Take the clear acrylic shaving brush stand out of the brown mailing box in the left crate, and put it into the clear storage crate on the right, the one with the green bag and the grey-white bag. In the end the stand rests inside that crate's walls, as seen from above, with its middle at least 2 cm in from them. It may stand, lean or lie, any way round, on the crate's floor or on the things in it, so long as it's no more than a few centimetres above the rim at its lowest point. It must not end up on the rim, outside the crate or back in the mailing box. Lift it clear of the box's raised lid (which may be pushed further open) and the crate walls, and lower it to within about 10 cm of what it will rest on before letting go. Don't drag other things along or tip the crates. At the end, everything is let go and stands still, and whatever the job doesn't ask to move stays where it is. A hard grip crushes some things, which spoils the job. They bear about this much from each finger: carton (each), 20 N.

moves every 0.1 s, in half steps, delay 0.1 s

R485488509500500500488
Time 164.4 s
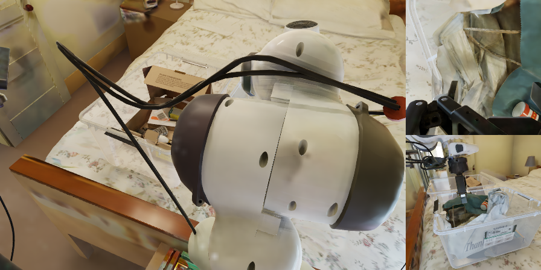C546 R574656399518598494422518560088e522554296

R471476518502500501488
R445460533504500500490
R424448542
R395444554506500500500
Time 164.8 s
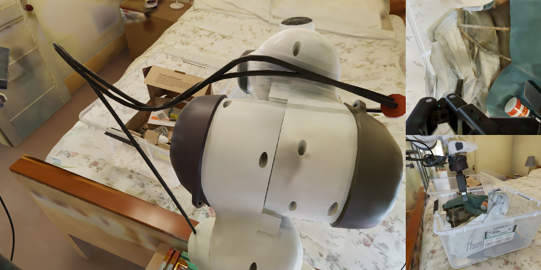C546 R571654403519598496422518560076e522555296

R375444560507500503500
R359454567510500502500
R353464571512500503500
R350476574512500503500
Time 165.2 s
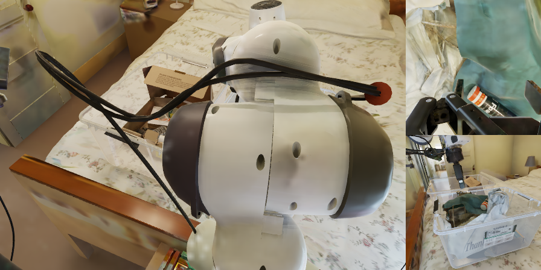C546 R550646414521598503420515559076e520555296

R350486578514500504500
R351494585513500505500
R352500590516498504500
R355500593516498504500
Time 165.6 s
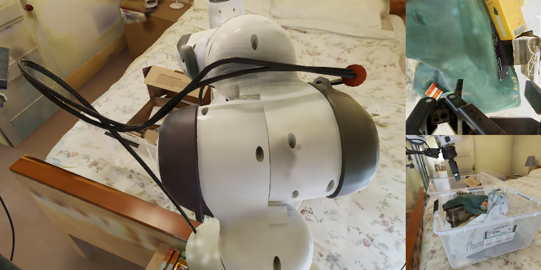C546 R527644425520597511419510558076e519555300

R356500596514498502500
R359500599515498500500
R358502601515498500500
R363520605513498499500
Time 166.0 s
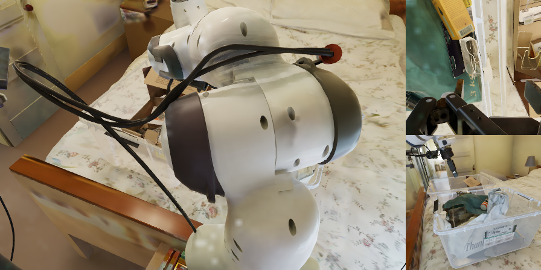C546 R507644436519596519418506557076e519556308

R369536610513500501500
R390572612510500502500
R411602614510500502500
R444626602506500502500
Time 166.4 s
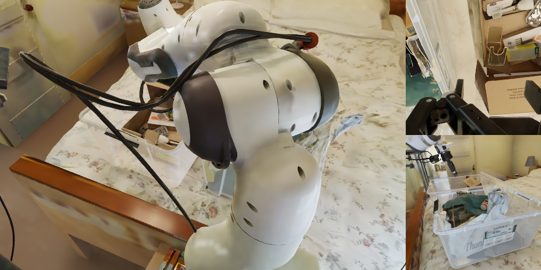C546 R486651450520594527417502555076e521561326

R468636591
R490624576
R503610564
R506586552
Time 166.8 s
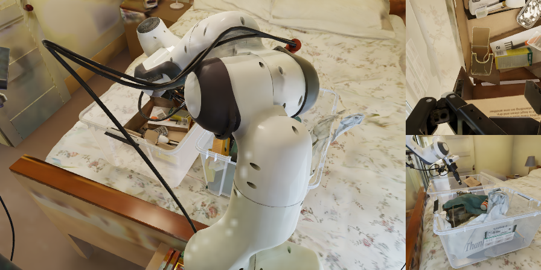C546 R483671460518595527416501555076e523568342

R506568542
R503540529
R501518522
R500502515
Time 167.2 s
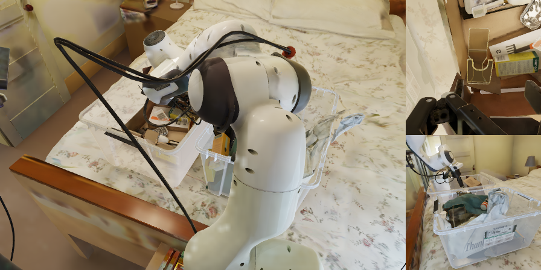C546 R484681464518595526416501555076e524573349

R502494512
R502494510
R505496509
R506498507
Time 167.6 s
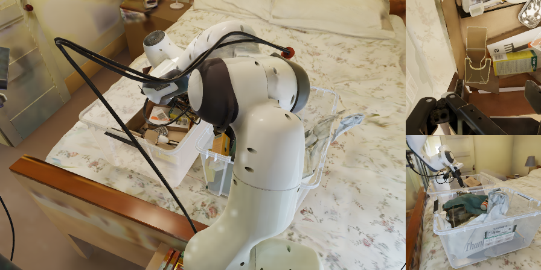C546 R483680465518594527416500555076e524574349

R505500504
hold
hold
hold
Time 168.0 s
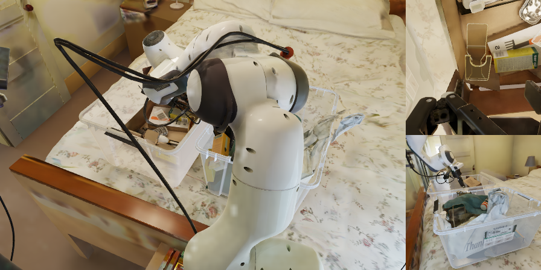C546 R484680466519594528417500555076e523574350

hold
R505526504
R511552511
R516580518
R518598525
R515600530
